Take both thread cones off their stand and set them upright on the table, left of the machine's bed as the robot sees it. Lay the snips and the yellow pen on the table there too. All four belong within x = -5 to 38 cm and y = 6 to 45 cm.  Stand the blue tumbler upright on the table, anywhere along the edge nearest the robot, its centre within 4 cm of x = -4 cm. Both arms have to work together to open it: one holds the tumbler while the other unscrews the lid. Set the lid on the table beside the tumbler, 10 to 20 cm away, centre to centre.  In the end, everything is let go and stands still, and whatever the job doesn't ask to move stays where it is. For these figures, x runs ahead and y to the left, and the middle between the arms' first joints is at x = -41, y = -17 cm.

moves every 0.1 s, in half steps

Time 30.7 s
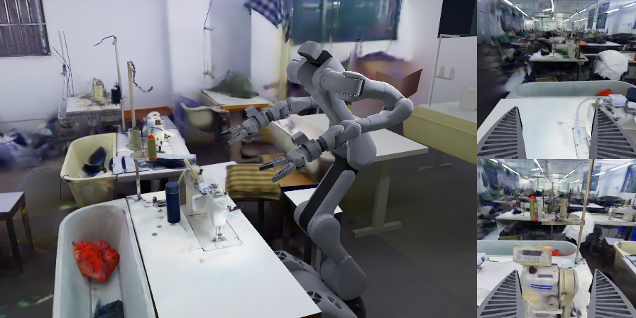C520 R480660761412538470467497594119e638607795 L526658636413537468466502594120e679603690

L474496514500506500500
L447490529500512500500
L458490523499510502500
L456488522499510502492
L446490531500514500492
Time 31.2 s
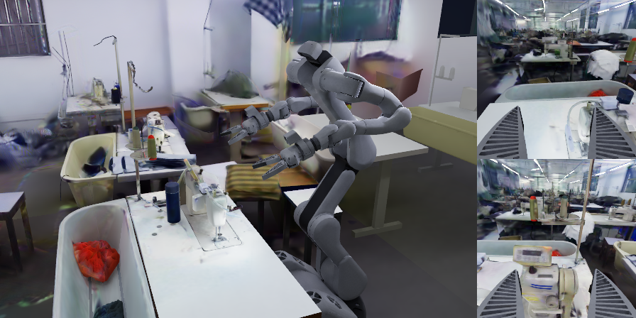C520 R480660761412538470467497594119e638607795 L517657642411537475474501597113e675613684

L433484537499516502500
L431482537499516502495
L429482536499516502495
L429480536499516502500
L429482536499516502495
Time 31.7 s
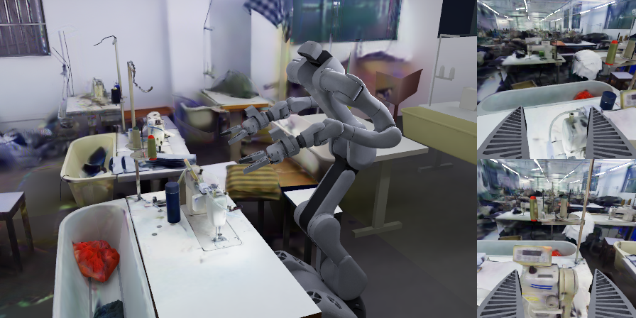C520 R480660761412538470467497594119e638607795 L500654651408537488487501599104e661631672

L429482536501516503495
L431484538501516503500
L431484537499516502495
L431484537499516502495
L431484537499516502500
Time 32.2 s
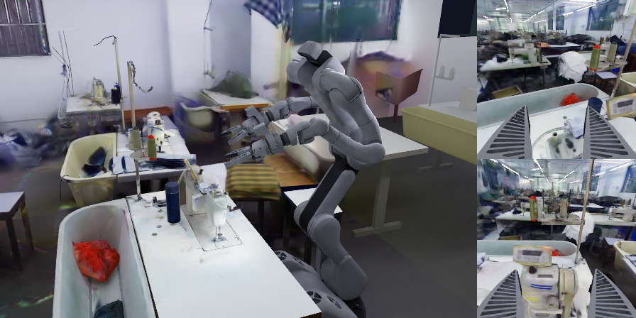C520 R480660761412538470467497594119e638607795 L484651660407536500500501600094e642644661

L431484537499516502495
L431484537501514503495
L431484537501514503500
L431484537499516502495e411512457
L432484535500516500495e412506455
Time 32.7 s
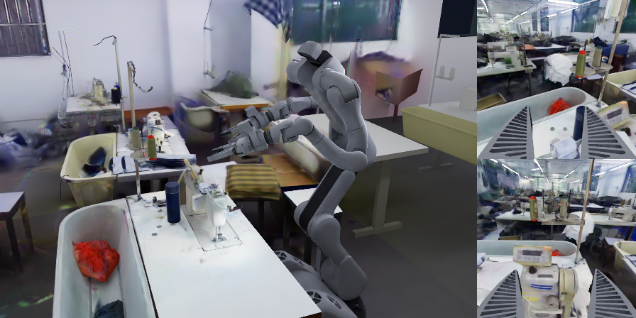C520 R480660761412538470467497594119e638607795 L468648669407535513514500599084e621650652

L433486533500516500500
L433484533499516502495
L434484535499516502495
L434484535499514502500
L432484535499514502496
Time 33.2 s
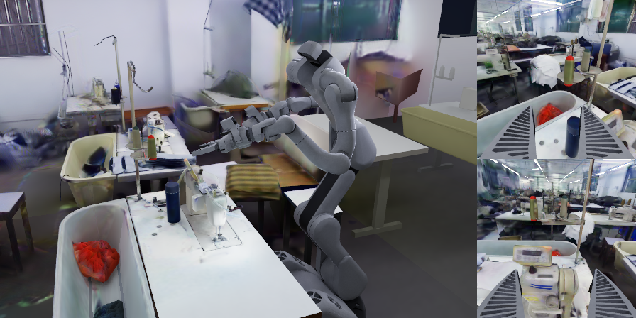C520 R480660761412538470467497594119e638607795 L452646678410535525526500596076e601649645

L431482537501516503495
L432478535501516503500
L432480535499512502500
L430482534499510502500
L440482529501510503500
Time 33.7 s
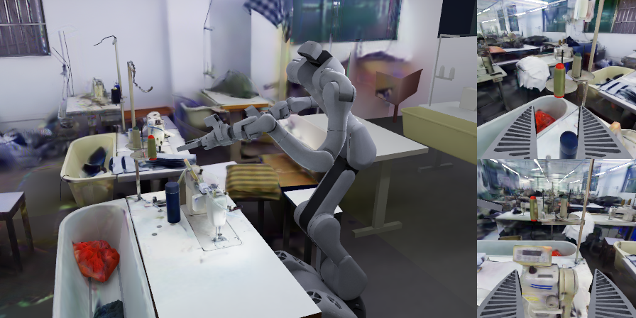C520 R480660761412538470467497594119e638607795 L436644687413535535537500593072e583645641

L441484527501508503495
L440486531501506503495
L445486529499506502500
L465488515
L471490511
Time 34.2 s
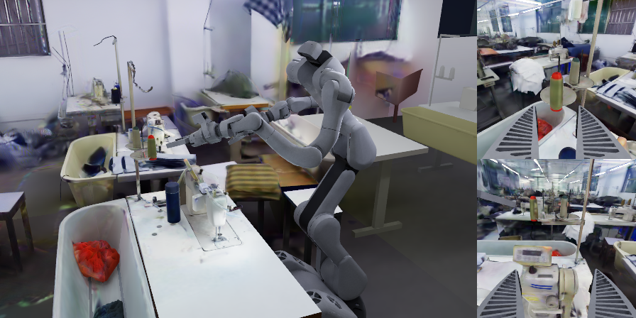C520 R480660761412538470467497594119e638607795 L424643692415535539541500591066e572640641

L471494515
L471494515
L475494510
L480494508
L483494506
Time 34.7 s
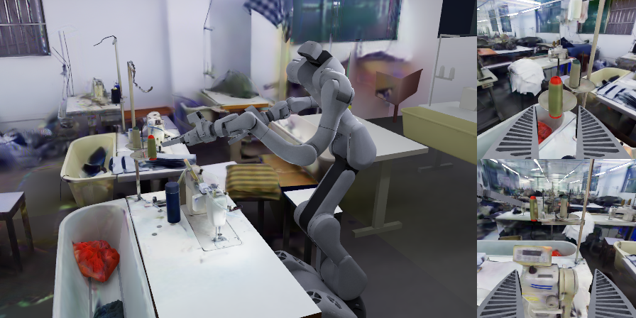C520 R480660761412538470467497594119e638607795 L419643695415535539541500591066e567639642

L485494505
L485496505e489492494
L485496505
L487496506501502503500
L492496505
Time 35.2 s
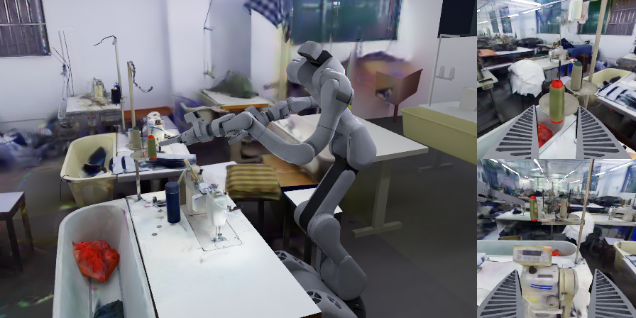C520 R480660761412538470467497594119e638607795 L416642696414534539541500591066e565637642

L498498506
L500498506
L500498506
L500498504
L500496504
L500498504
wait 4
L475508510
L450518520
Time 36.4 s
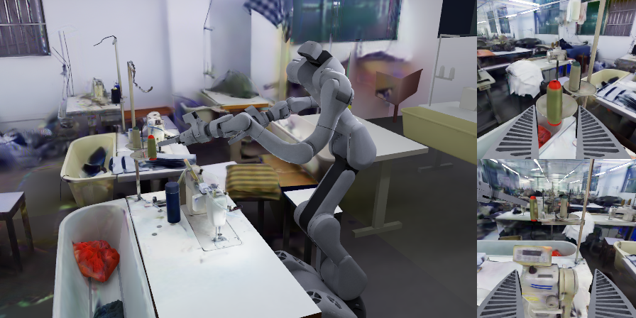C520 R480660761412538470467497594119e638607795 L413644698415534540543500590066e563636643

L435522521
L431520519
L445514516
L455508513
L457510514
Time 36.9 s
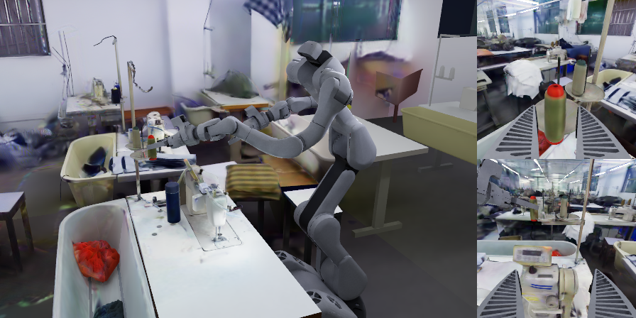C520 R480660761412538470467497594119e638607795 L401648703415534540543499590066e554632647

L472506507498498499460
L487500500498498499460
L497500497498500499474
L500506496498500499486
L500504494498498499486
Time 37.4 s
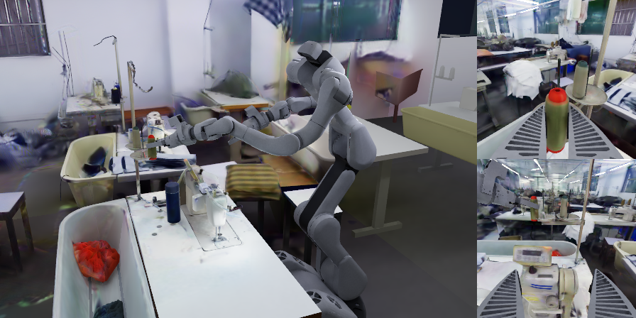C520 R480660761412538470467497594119e638607795 L397648705415534540542500591035e551629648

L500504494498498499486
L504478495
L508450495
L528424482
L548418475
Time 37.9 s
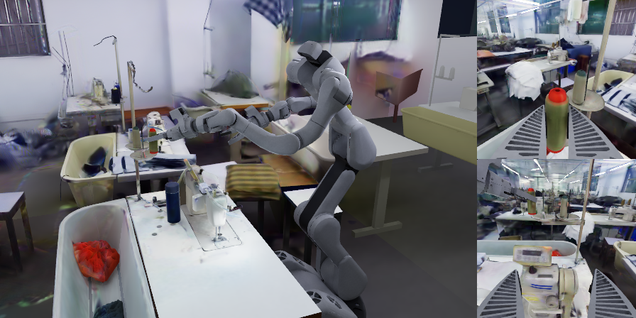C520 R480660761412538470467497594119e638607795 L401638703415534539542501591035e551629647

L534452483
L515488495
L504502500
hold
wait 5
R474494501500494500500 L526502486
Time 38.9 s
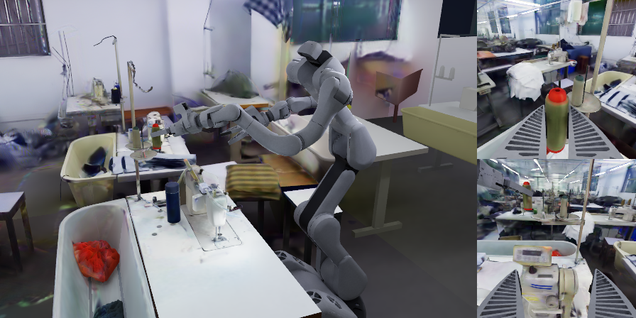C520 R479660762413539470466496594119e637609796 L405634701415534539542501591035e553630645

R447486504500488500500 L552502474
R452482497497490501500 L544506478
R447478493497488503489 L542514473
R435478497497484501489 L549518460500498500490
R424476498497484501495 L556522452
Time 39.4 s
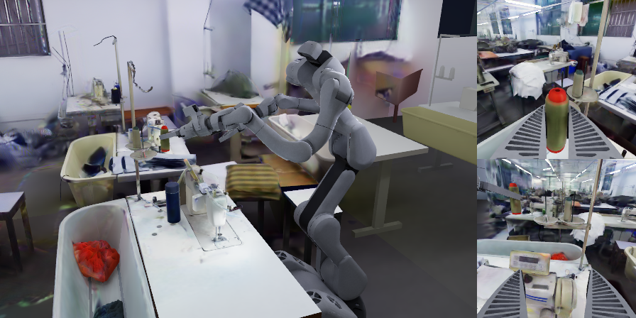C520 R466657763417539460456498590106e621628801 L417635693414534539541501591035e564635640

R422474497497484503494 L548532450501496498490
R422474497499482504494e382568548 L538538444501494498490
R423474500499482502500e379554551 L533540444500494500490
R423474500499482502493 L525538443499494502490
R423474501497484503493 L519542441500494500490
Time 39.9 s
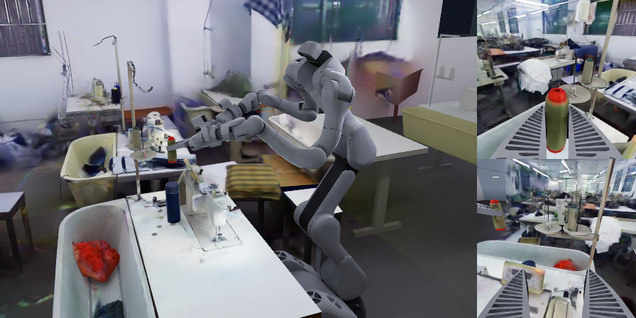C520 R449653763424538448443499582095e593643812 L425644678412534534536500593035e577640636

R423474501497484503500 L518542440500494500490
R423474501499484502493 L518542440500492500490
R422474503499484502493 L518544440500492500490
R423472506499484502500 L518544440500494500490
R424470504499482502493 L516544440498494499490
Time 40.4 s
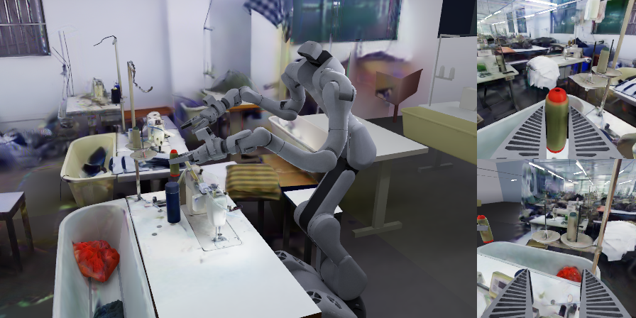C520 R431649765432537437432500574083e567643820 L429653663410534529531500595035e587642634

R423470500499482502493 L516544440498494499490
R422470503499484504500 L516542440500492500490
R422470503497484503493 L516542438500492500490
R423470506497484501493 L518544440500494500490
R421466507499484502500 L518544439500494500490
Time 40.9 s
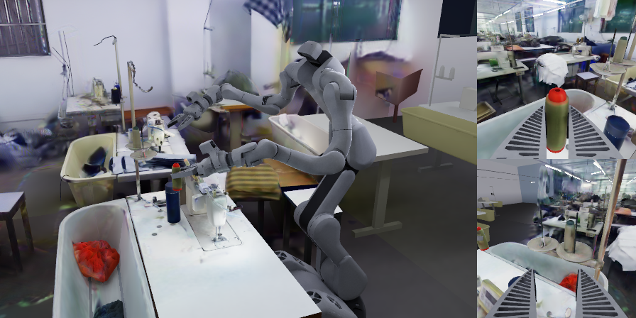C520 R415646765441536428423501564070e545637824 L433662649409534524526500597035e594642632

R422464503499484504494 L516544438500492500490
R420462503498486506494 L516544440500492500490
R420464503500488504500 L517544442498492499490
R422464493500490504500 L517546442497492501490
R424462481498492506500 L518548440499492502490
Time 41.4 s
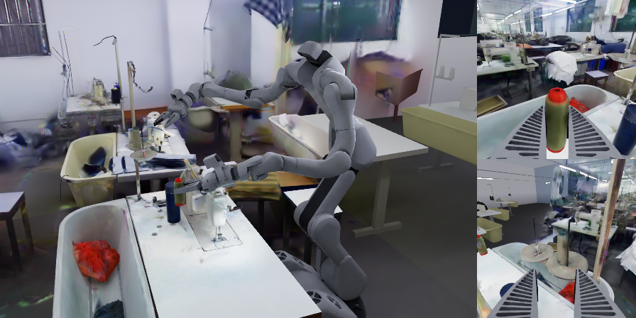C520 R397642762452536420415502552063e520626818 L437674633407534517518500598035e601642632

R429464474498492506500 L518550440500490500490
R437466462499494504495e431458462 L516552444498490499490
R443468451499498504495e445464465 L514552445498490499490
R446470450498500506500 L514554443498490499490
R467480467 L515554448499488502490
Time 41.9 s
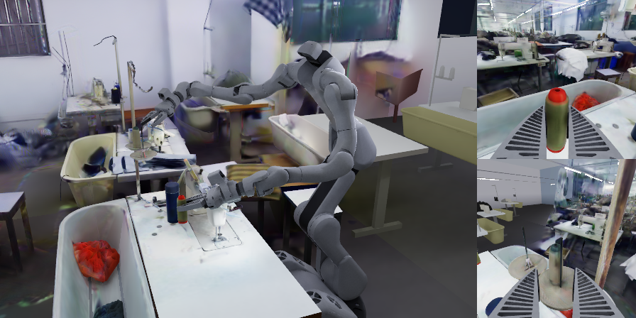C520 R384638752455535418413501549058e506619809 L441687619407534510510500599035e603643633

R486486486 L514558450499486502490
R496496500 L515560454498486499490
L513562458498486499490
Re498490510 L513564460500486500490
Re500488513 L512566462500486500490
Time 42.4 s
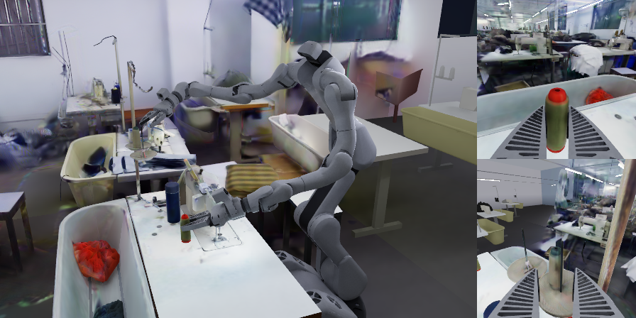C520 R383638751455534418412500548058e505618808 L445703609406535498498499600035e603645636

R496492505 L509562463497486501490
R498496499 L508560467497486501490
L506554472499486502490
L502558482499490502490
L500564487499494502490
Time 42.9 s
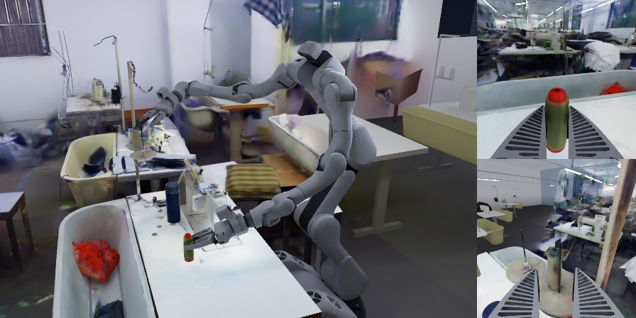C520 R383638751454534418413500549058e505618809 L448719601407535488487500599035e597646639

L497552490
Re500490511 L492540497
Re500490513 L490538503
R497498508 L490526505
L489506502
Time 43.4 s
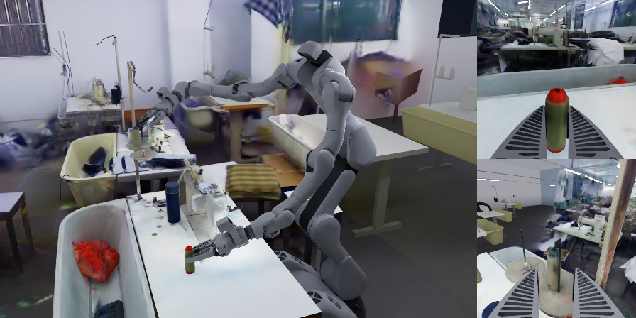C520 R383637752454534418413500549058e506617811 L449730600407534487486499599035e585643638

L490496503497500501534e490500503
L493496506498500499534e502504505
L498500506500500500525
L501504503
hold
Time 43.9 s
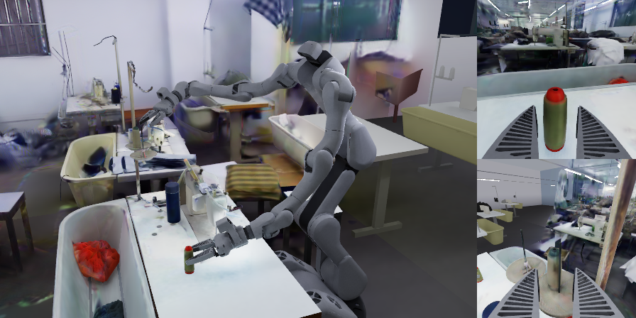C520 R383638751454534418413500549058e506617811 L448730600407535486485500599068e585643638

L496494500
L497496501
L503474503
L509454505
L524448505
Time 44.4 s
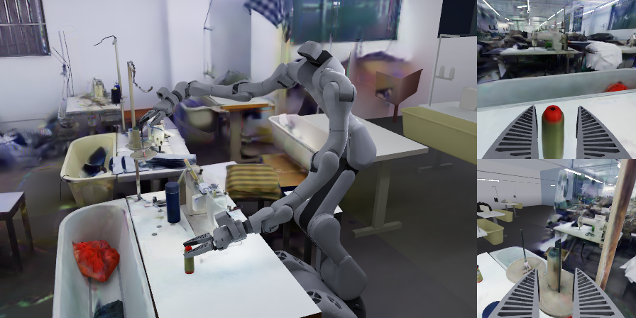C520 R383638751454534418413500549058e506617811 L447723601406533487486500599068e591645639

L528454506
L524460505
L520470503
Re499490508 L517476500
Re498490510 L515482499
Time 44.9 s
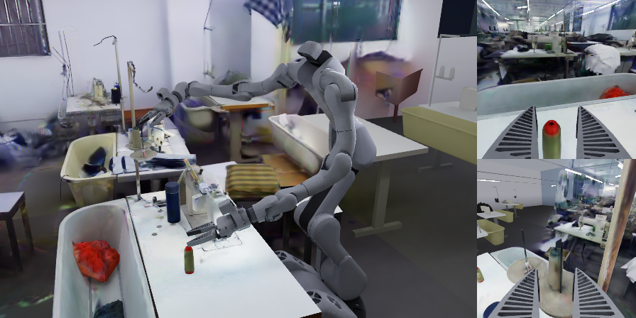C520 R383638751454534418413500548058e506616812 L451711602407533487486500599068e604647640

R498496506 L513486500
L511490500
L510494497
R503504499 L510496497
R501504498 L508496496
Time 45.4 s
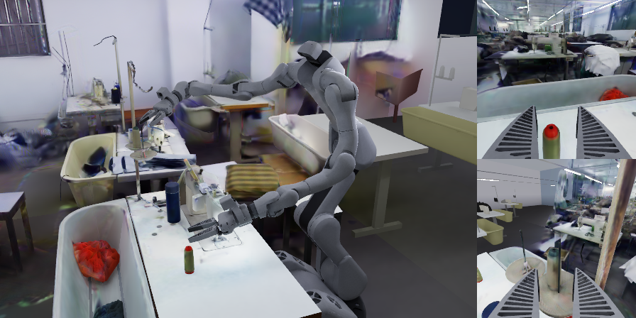C520 R383637752454534418413500549058e506616812 L452707603407533487486500599068e608647640

L507496498
L507496498e507504509
L508498496
L506504502
L506508500
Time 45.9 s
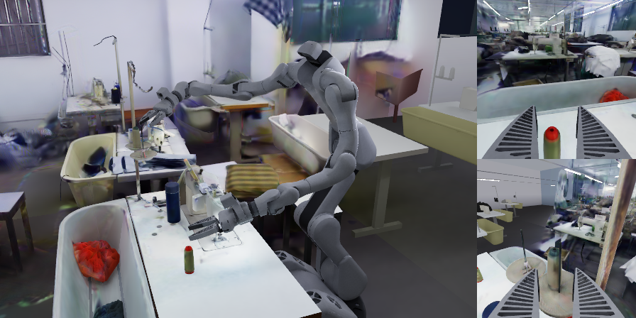C520 R383638751454534418413500549058e506616812 L452705602407533487486500599068e609647641

L504508500
L504508500
L504506500
L503506499
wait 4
R487510476
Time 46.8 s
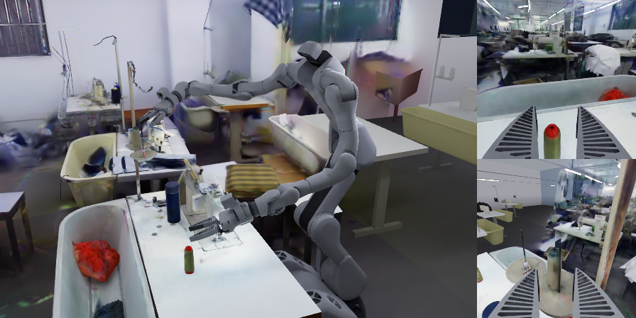C520 R382638751454534418413500549058e505616811 L453706602407534487486500599068e609648641

R474518454
R467522439
R464520436
R471514447
R476508455
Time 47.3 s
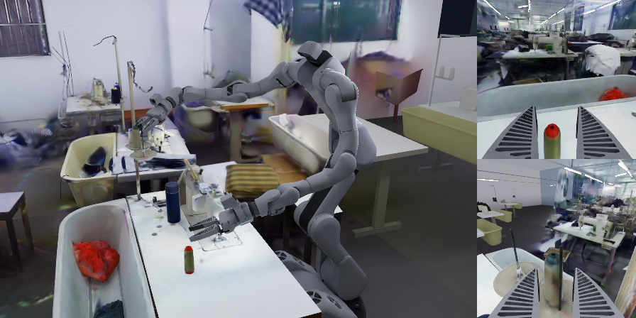C520 R375643738454534418413500549058e499615800 L453706602407534487486500599068e609648641

R477512458
R487508472500498500467
R496500488500498500467
R500500496500500500484
R501504496503500499493
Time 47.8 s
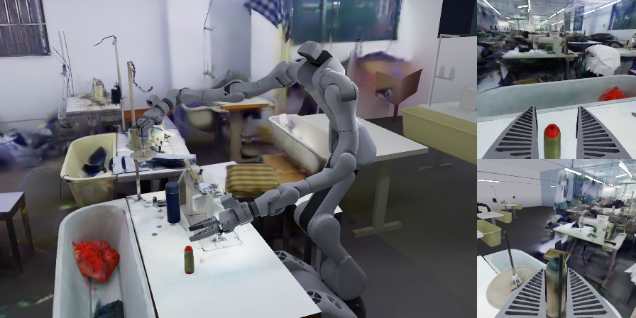C520 R373644734454533418413500549033e496613795 L453706602407534487486500599068e609648641

R503506499503500499493
R502508501500500500493
R502486501
R501460498
R498450499
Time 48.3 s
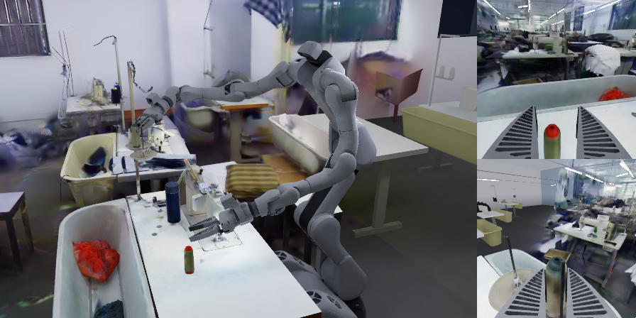C520 R373640734455534418412500548033e497613796 L453706602407534487486500599068e609648641

R498452499
R496446499
R496440499
R497430497
R499424497
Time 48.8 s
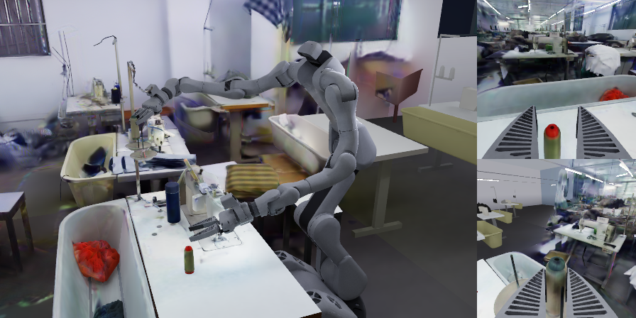C520 R373629733455535418413501548033e496610799 L453706602407534487486500599068e609648641

R517436489
R534450483
R540484483
R532502488
R522504491
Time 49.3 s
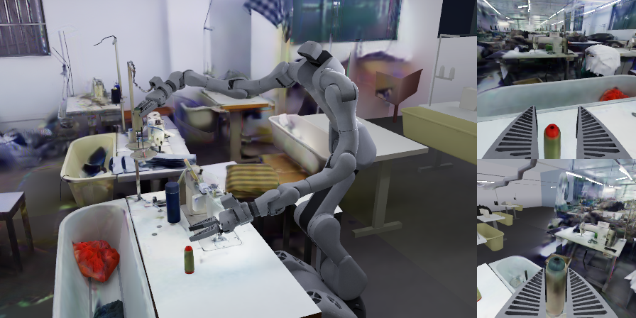C520 R379620730454534418413500549033e499611805 L453706602407534487486500599068e609648641

R518500492
R515500493
R515500495
R513500494
R513498494
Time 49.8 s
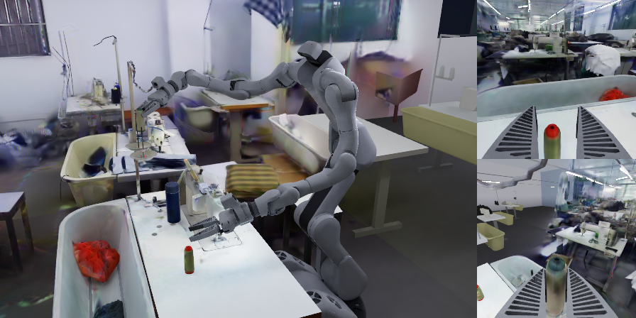C520 R382620729454534418413500549033e501613807 L453706602407534487486500599068e609648641

R513498494
R510498497
R505500498
R503498499
R503498499
R503498499
R503498499
